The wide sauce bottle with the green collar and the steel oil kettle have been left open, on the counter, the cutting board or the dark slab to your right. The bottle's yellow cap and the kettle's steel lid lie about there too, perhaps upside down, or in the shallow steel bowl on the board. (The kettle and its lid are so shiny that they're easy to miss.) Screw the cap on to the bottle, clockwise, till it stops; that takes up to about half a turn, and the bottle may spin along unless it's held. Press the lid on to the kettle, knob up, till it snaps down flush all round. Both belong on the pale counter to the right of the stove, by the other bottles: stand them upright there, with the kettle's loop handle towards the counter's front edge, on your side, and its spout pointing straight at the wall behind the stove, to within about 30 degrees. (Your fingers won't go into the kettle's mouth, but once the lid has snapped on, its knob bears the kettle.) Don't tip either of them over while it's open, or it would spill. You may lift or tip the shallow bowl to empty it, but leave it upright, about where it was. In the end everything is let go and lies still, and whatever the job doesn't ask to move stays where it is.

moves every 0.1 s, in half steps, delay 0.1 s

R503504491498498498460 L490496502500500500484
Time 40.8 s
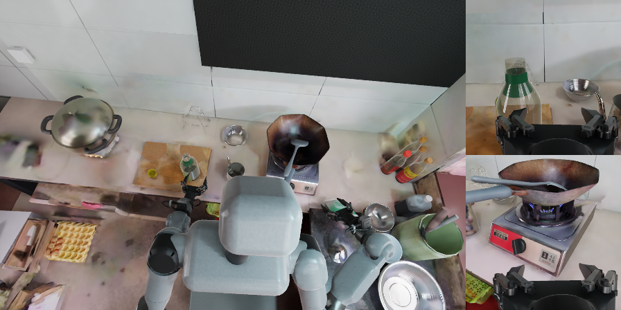C562 R617799346468560573592501540090e578777223 L455802382517531593598499482090e425775226

R506508485498498498460 L478490501500498500484
R509510480495498497461e525462464 L470486503500498502489
R509510480495496497480e533450454 L472486502e460488504
R506516475491494497492 L472486502498500500500e454486505
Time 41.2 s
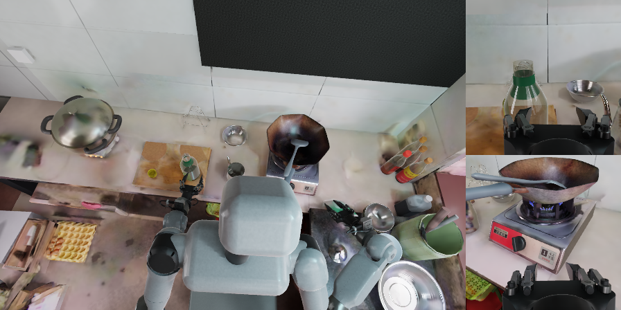C562 R618800344468561572591500541045e580774220 L451800382516532593599499483074e424774226

R508514476493496497500 L474486500
R507510481495496497500e525456468 L474484502500498502500
R508506485e529448465 L480490501
R505514479494496499500 L480492501
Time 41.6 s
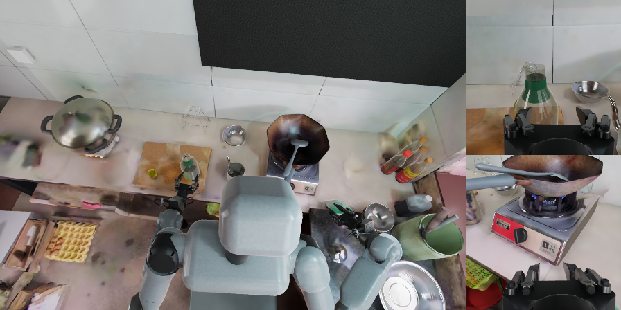C562 R619802340467564570590500543041e585766213 L445798383515532593599499484074e418772226

R505514479494496499500 L476492500
R507512481495496497500e521458476 L470492501498498500500e478490501
R509508480495496497500e524452474 L470492503e478490501
R506514475491496497500 L470488503
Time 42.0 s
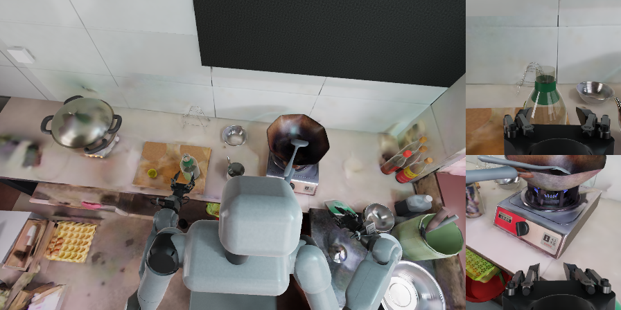C562 R620803337466566567589500545041e588760210 L441797383515533593599498485074e416771226

R507512479493496497500 L472490500500498502500
R507510481495496497500 L470492501
R508508485e516464483 L480494501
R508506485498498498500e518458483 L478498501498498500500
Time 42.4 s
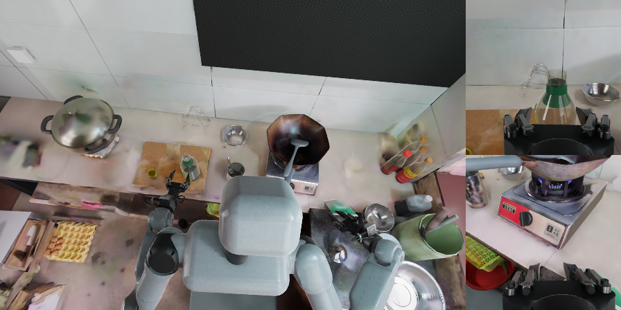C562 R622805333466568565588499547041e591754207 L435794384514533594599499486074e413770226

R506512477493496497500 L474502502
R507512479493496497500 L468502503e478488501
R507510481495496497500 L468502503e476486502
R509510482 L466504501498498502500
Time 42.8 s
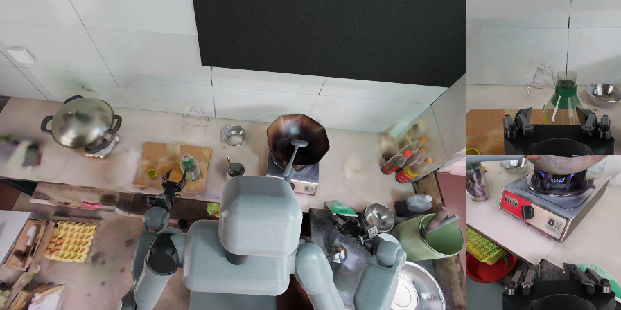C562 R623807329465571561587500550041e593748205 L429794384513533593599499487074e411769227

R509510480496498499500e515466490 L468504501
R511510478493498497500e518460489 L468504501498498500500
R505510481493496497500 L476504500
R506508485 L478506501
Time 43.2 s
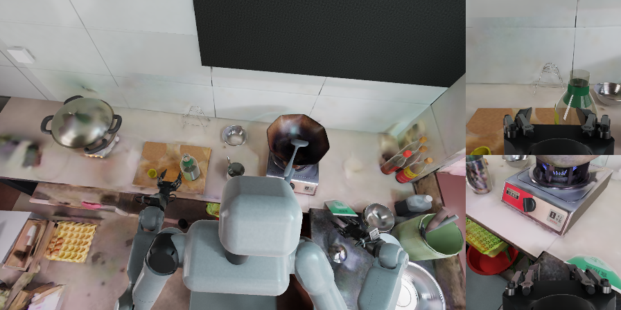C562 R624809325465573558586500551041e595744203 L424794384512534593599499488074e409768227

R507508483496496499500 L476512502498498500500
R509510480495496497500e513472494 L470514501
R509508482495496497500e513468494 L470512503e482490501
R509510478493496497500 L468512503500498502500e480488503
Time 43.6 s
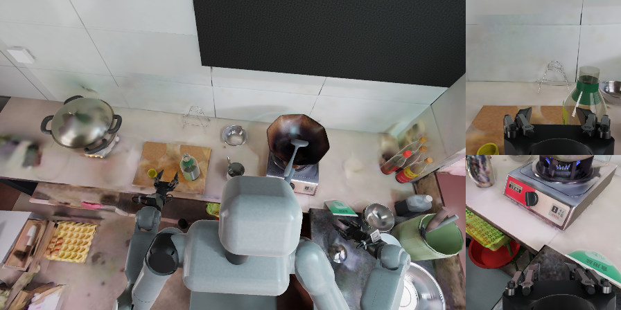C562 R626811322465575556585500553041e596741202 L419796385511534593599498489074e408767227

R507510479495496497500 L468514501
R509510480495498497500 L470514501498498500500
R508508485 L478510501
R508506485498498498500e510474496 L480512501
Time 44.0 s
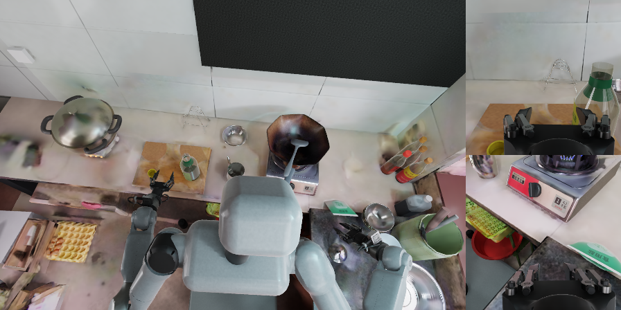C562 R627813319465578553584500555041e597737202 L414798385510535593599499490074e406766228

R507508483496496499500e512470496 L478516501498498500500
R506512477493496497500 L472518502
R507510479495496497500 L474518504
R507510479496496499500 L472518502
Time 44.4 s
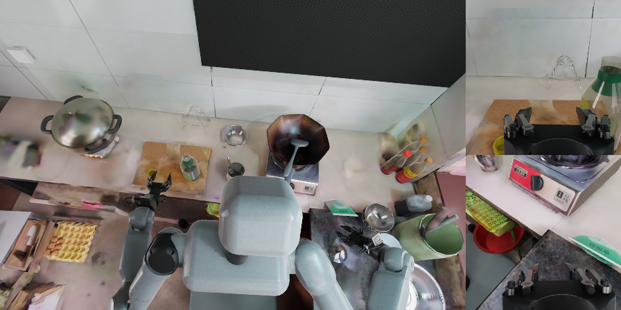C562 R628814316465579550582500557041e598734201 L410801385509536593600499491074e405766228

R509510478496498499500e510476498 L472518502500498502500
R509510480495498497500e510472498 L472518502
R503508483496496499500 L480514503
R504508485496496499500 L480516503498498500500
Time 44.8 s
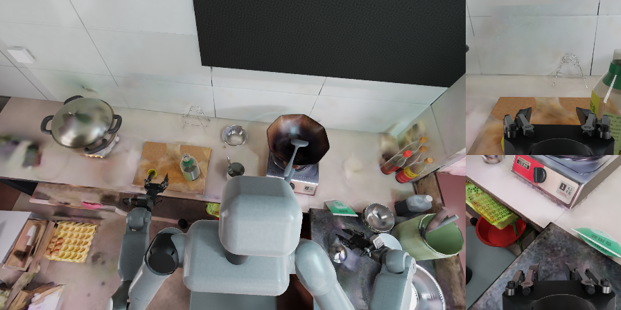C562 R629816312466581547581500559041e599730201 L405805386508536593600500491074e404766229

R507510483495496497500 L480516503
R507510481495496497500 L478520501
R507510481496498499500 L476522502
R507510481496498499500e510478500 L476522502
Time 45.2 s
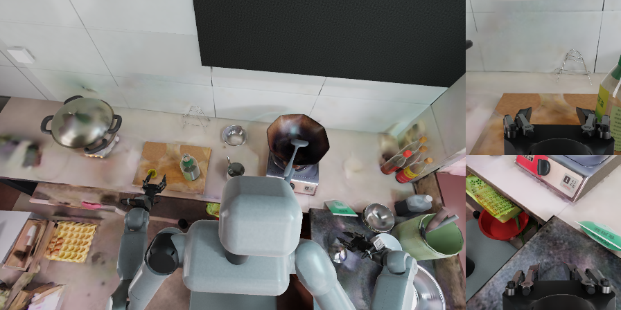C562 R631817308466583544580501560041e600728200 L401809386508536593600500492074e403766230

R507510479495496497500e510474500 L476522502498498500500
R506510477493496497500 L476522504
R506508485 L484514503
R506508487496496499500 L484516503
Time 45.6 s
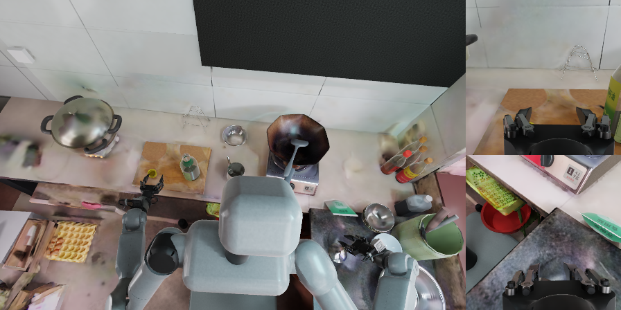C562 R632819305467585541579501562041e601725200 L397813386507537593600500493074e403767232

R505510483496496499500 L482520503500498500500
R507510481496496499500 L480524501
R507510479495496497500 L480526501
R507510479495496497500e506478501 L480526501
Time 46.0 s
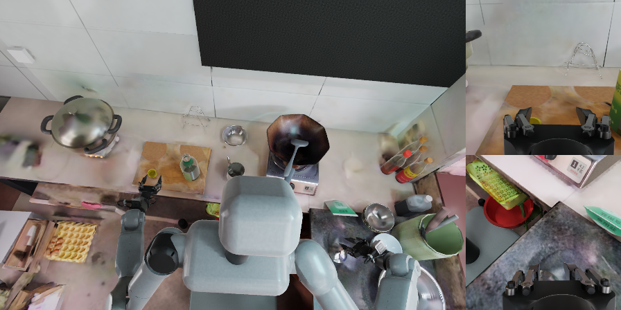C562 R633821301467586538577501564041e602723201 L393817387506537593600500494074e402767233

R505510481e508478501 L480524501
R505510479496496499500 L480522503498498500500
R505508483 L484518503
R504506487496498499500 L486516502
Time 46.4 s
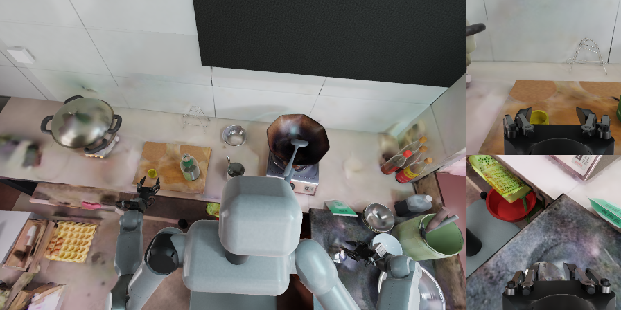C562 R634822298467587536576502565041e603721201 L390820387505537593600499495074e402768234

R504508487496498499500 L486516502
R504508487496498499500 L486516502
R504506487 L488514502
R502506488498498498500 L490514500
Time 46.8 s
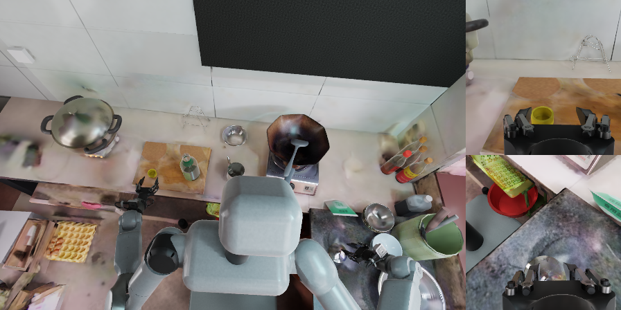C562 R635823296468589533575502566041e603720201 L387824387505537593600499495074e401769236

R502506489 L490512502
R502504489498498498500e507486503 L492512501
R504504489e507486503 L492508501500498502500
R503504491 L494510501
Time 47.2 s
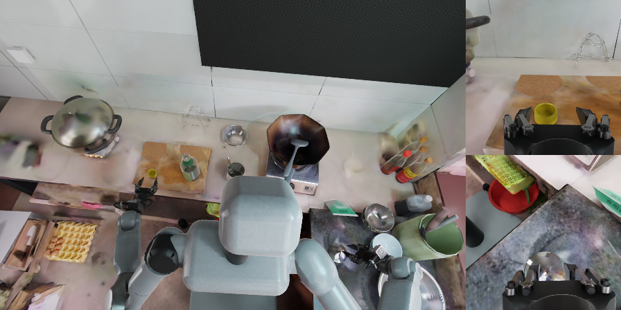C562 R636824294469589532574502567041e604719201 L386825387505537593600500495074e401769236

R501504494498498500500 L494508501
R501504494 L492510501
R501504494498498498500 L494510501
R503504491 L494508501
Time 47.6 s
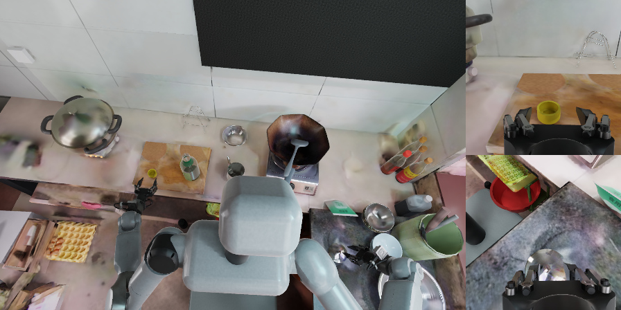C562 R636825293468590531574503568041e604718201 L385827387504537593600500496074e401770237

R501504494 L494508501
R501504492498498500500 L492508501
R503504491 L494508501
R503504491498498498500 L494508501
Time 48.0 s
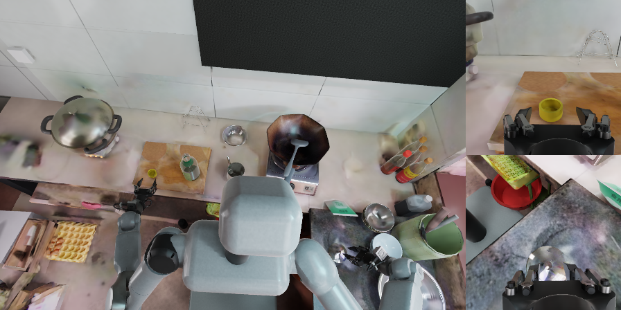C562 R637825291469590530573503568041e604717201 L383829387504537593600500496074e401770238

R503504493 L494506501
L496504501
hold
hold
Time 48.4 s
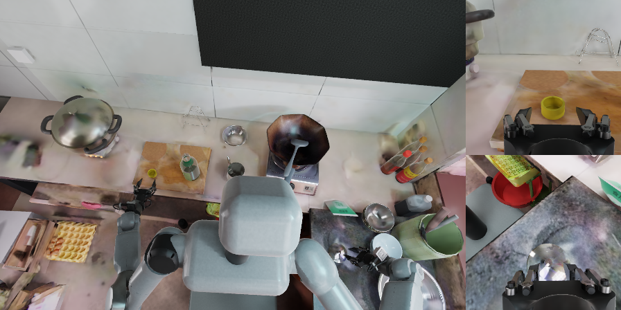C562 R637826291469591529573503569041e604717201 L383830387504537593600500496074e401770239

hold
R498510500 L500506512
R494520503 L501512520
R493522505 L500514522
R495520507 L499514520
R497516507 L499512518
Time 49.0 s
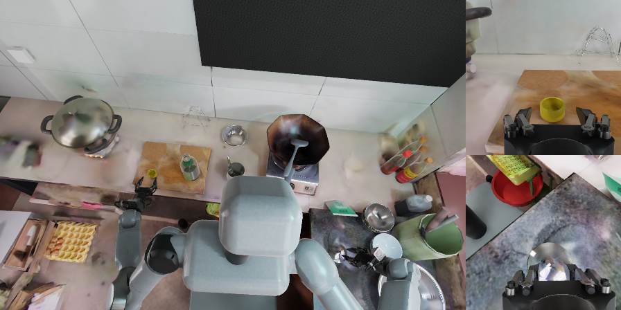C562 R636830291469591529573503569041e605718202 L383832391504537593600500496074e401772242

R495514505 L499512516
R497512505 L498510512
R497512505 L498508511
R499512504 L498508512
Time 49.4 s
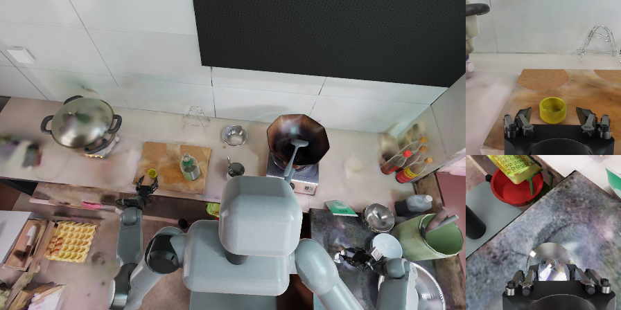C562 R636832291469591529573503569041e606720202 L383834394504537593600500496074e401774245

R497510505 L498506512
R497510505 L500506510
R499508504 L499506508
R498508502 L499506508
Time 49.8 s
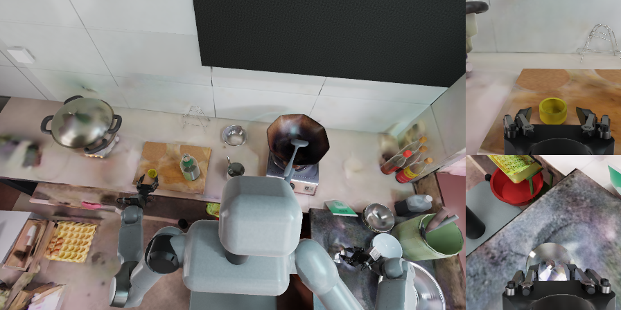C562 R635834292469591529573503569041e606721203 L383835396504537593600500496074e401775247

R499508504 L499506508
R499508504 L497506509
R499508504 L497506509
R499508504 L499506508
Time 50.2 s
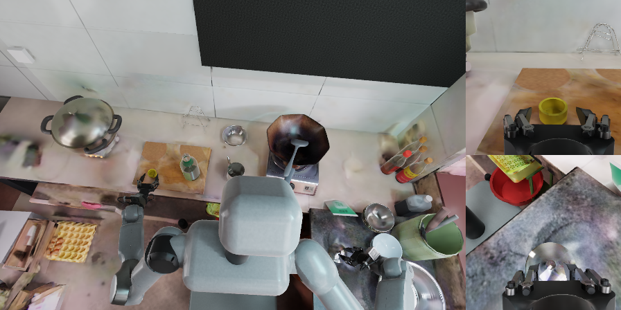C562 R635836292469591529573503569041e606721203 L383836398504537593600500496074e401776249

R497508505 L499506508
R499508504 L499506508
R498508502 L499506508
R498506502 L499506508
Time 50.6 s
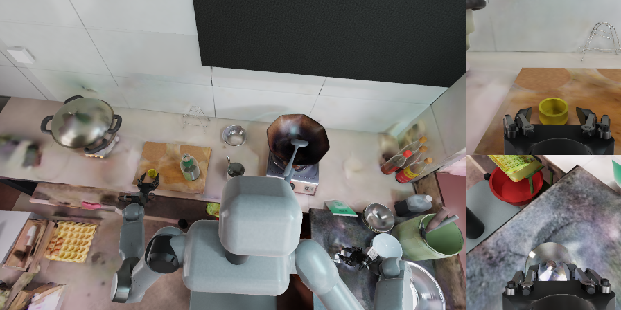C562 R635838292469591529573503569041e607722203 L383837400504537593600500496074e401776251

R499504504 L499504504
R501502504
hold
hold
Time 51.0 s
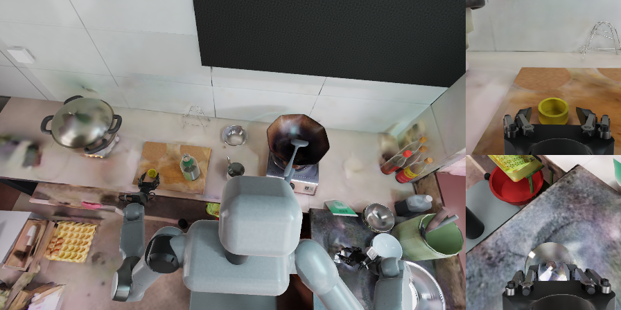C562 R634838293469591529573503569041e607722204 L383838400504537593600500496074e401777252

hold
R498500502500500500460 L498500500498498500460
R500500500500500500460 L500500500498500500460
R500500500500500500472 L502496502500500500460
R500500500500500500485 L500498502500500500460
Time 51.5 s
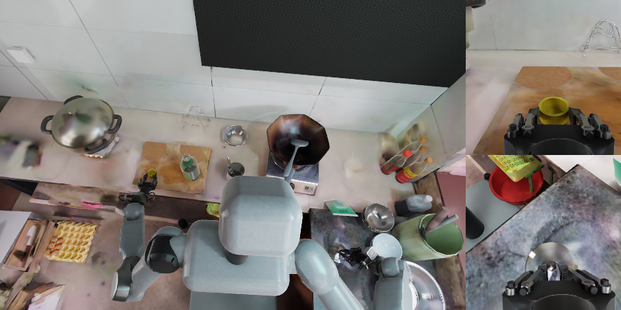C562 R635838293469591529573503569016e607722204 L383838400503538592600500496047e401777252

R500500500500500500485 L500500500500500500460
R500500500500500500485 L502500500500500498460
R498464502 L502466500501504506490
R496428503 L500432500504508512490
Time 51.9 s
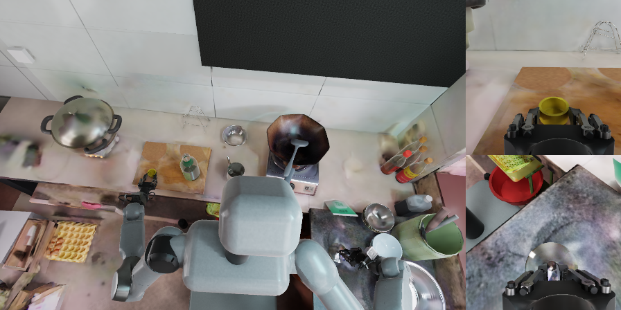C562 R634837293469591529573503569016e606722203 L383837400504538592600501496047e400776251

R487418518502502502490 L498422502510516523490
R473426531505502505490 L502440500511520529490
R461434545509500507490 L504454497511520531490
R457440549509500507490 L506452499511520531490
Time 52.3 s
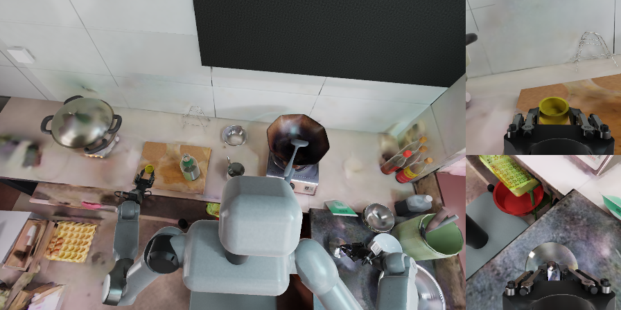C562 R629821299466588532573504568016e604718201 L383823401509532594596521484047e394770248

R453442550509502507490 L508454499511520531490
R456442552509502507490 L510452500513520530490
R468458538507500505490 L508468499509512521490
R480474526 L504480499506506513490
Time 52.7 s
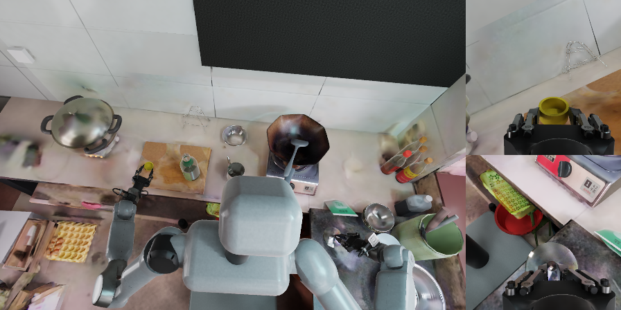C562 R621811309462585537573503568016e603718200 L384814401515527595587541475047e390765247

R485480519502500502490 L506486499504506512490
R483478521505500503490 L504484499504506512490
R485478521 L504484499506506509490
R485480519503500504490 L504484499506506509490
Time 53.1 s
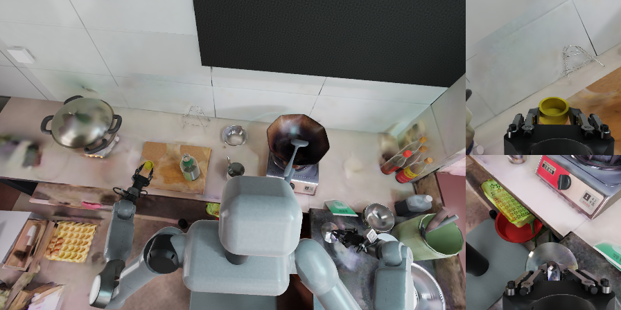C562 R618808312461584539574503568016e604718201 L386812401517525595583548473047e388764247

R490486514 L500492500503504506490
R490488514e504490501 L502490500503504506490
R486482516504500501490e504490501 L504490499504504510490
R485480519 L504486499504506512490
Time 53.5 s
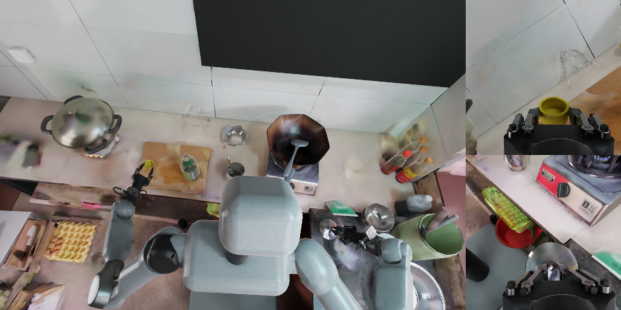C562 R615804316459582540574503568016e604718201 L386809401519524595579554471047e387762246

R487482518502500502490 L508484501506506511490
R485480519503500504490 L506484501506506511490
R485480521 L508486499506506509490
R490488514 L502492500503502506490
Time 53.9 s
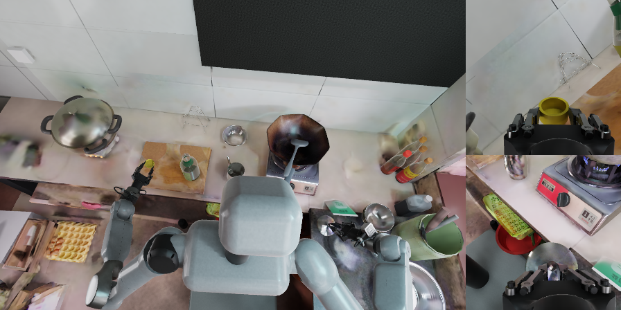C562 R612801319458581541574504567016e605718202 L388806401521521595573561470047e387761246

R490486514504500501490 L504492499503502506490
R489482518 L506488499504504510490
R487480520505502503490 L508486499506506509490
R485480523 L508484501506506509490
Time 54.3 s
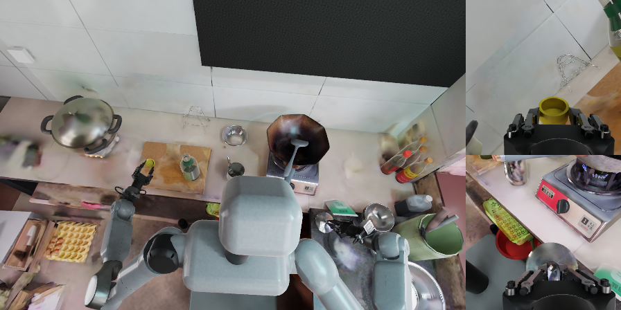C562 R610798322457579543574503567016e606719202 L389804401523520595569566470047e386760246

R487482522504500501490 L506488499506506511490
R485480523505498503490 L506484501506506511490
R490486514 L502492500503502506490
R490486514 L506490501503502506490
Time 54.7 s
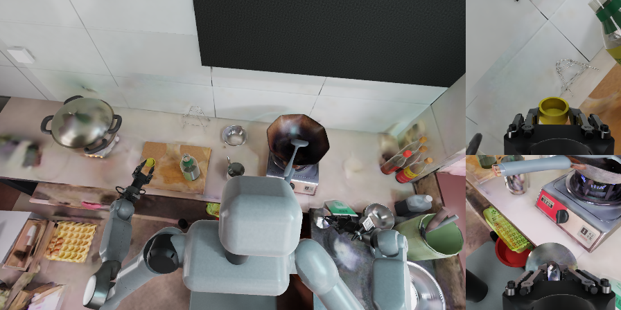C562 R608795326456577545574503567016e607720203 L390802401524518595563571470047e385760246

R489484518502500502490 L508490499506504509490
R485480523504500501490 L510486498508506511490
R485480523505500503490 L508488499506506509490
R485480523 L508488501506506509490
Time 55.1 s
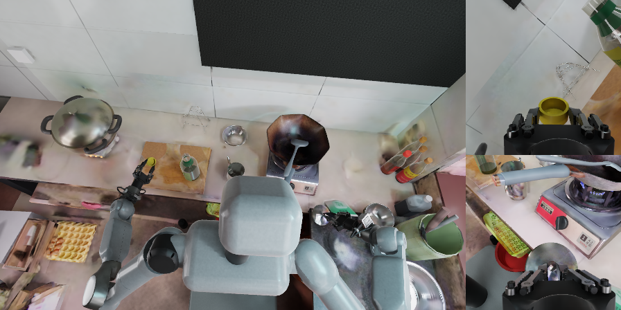C562 R605792329454576546574503567016e608721204 L392800401527516595557577471047e385759245

R487480522504500501490 L508486501506504511490
R490486514 L504492499503502506490
R490486514502500502490 L506490499503504506490
R489484518503500504490 L508490501506504509490
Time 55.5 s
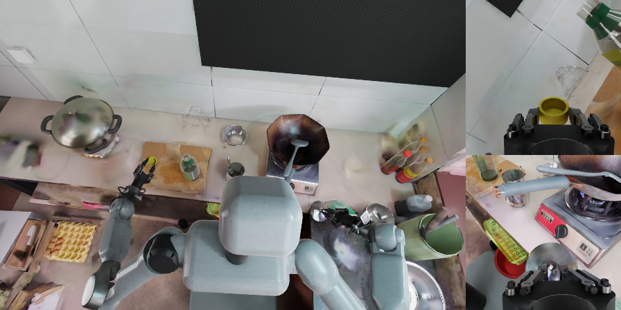C562 R603790332454575548574503567016e609722205 L393798401528515595552580472047e385759245

R485480523 L508488501508504509490
R485480523504500501490 L512488500508506509490
R485480523505500503490 L510490500506504509490
R485480521e511490508 L510488500506504509490
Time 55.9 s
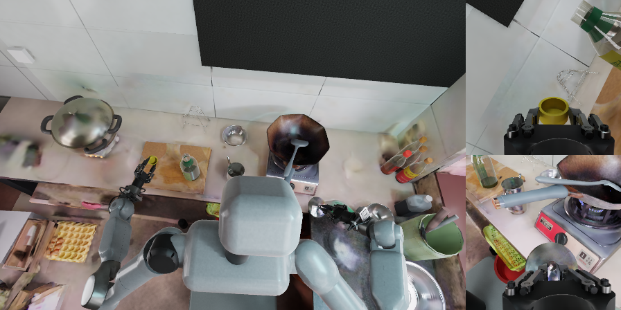C562 R600786336452572549574503567016e611723207 L395796401531513594545586474047e385759245

R492488513e511484506 L508490499505504505490
R490490512502498502490 L506492499505504505490
R488486516 L506492501506504509490
R485482521504500501490 L508492501506504511490
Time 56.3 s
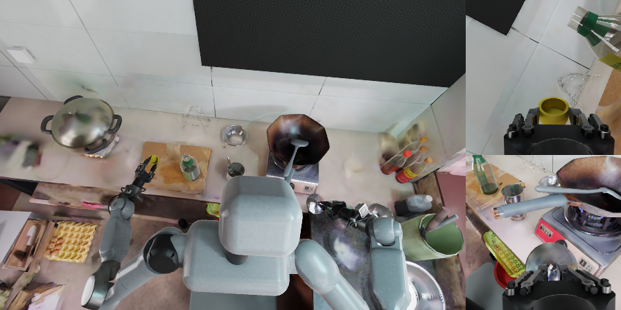C562 R598783340451571550574504567016e613722209 L397794401533511594539589476047e385759245

R485480523505500503490 L510488500506504509490
R485480521e514486510 L512486500508504509490
R487480522504500501490e516480512 L512488500508504509490
R489490510 L508494499505502505490
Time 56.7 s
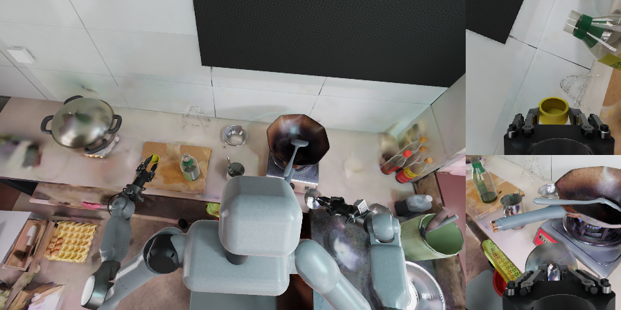C562 R596779344450569553574503567016e615722210 L399792401535509593532593479047e384758246

R489490510500498502490 L508494501505502505490e492490501
R486486516503500504490 L512492500505504507490e490488504
R487482522 L514492500506506509490
R485482521503500504490e516482514 L514492498508504509490
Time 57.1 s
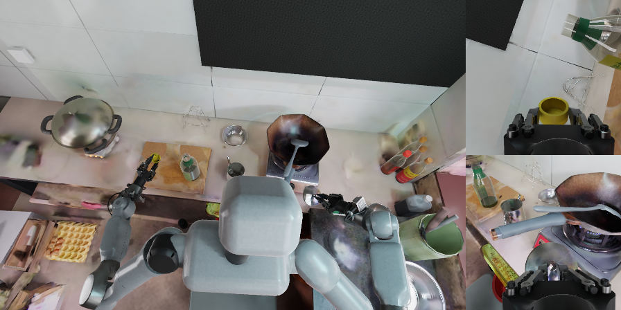C562 R594778347449567553574503567016e617721212 L400790401536507593527595482047e384757246

R483480523e518476513 L512490500508504509490
R484486517502498502490 L512490500508504509490
R489490510 L508492501505502505490e488488504
R490488512 L508494501505502505490e488486504
